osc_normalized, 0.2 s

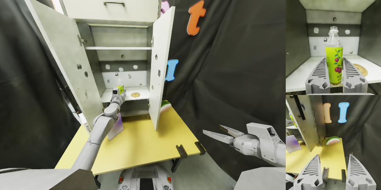R 194 -400 343, 84 22 -49, 25 -97 1, 119. L 559 227 417, 100 7 -6, 7 -100 0, 68. Base. Camera -115 24 765, 86 0 -51, 0 -100 0

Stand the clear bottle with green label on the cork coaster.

[0.000, 0.000, 0.000, 0.000, 0.000, 0.000, -0.98, 0.002, -0.025, 0.041, 0.000, 0.023, -0.011, -0.08, 0.000, 0.000, 0.000]
